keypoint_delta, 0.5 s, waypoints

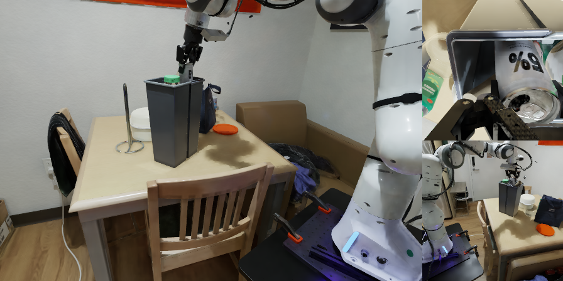R -96 133 952, -24 96 13, -49 -1 -87, 56. Camera 525, 2 42 91, 100 -5 0

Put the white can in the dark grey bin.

R500498499496498498502499505
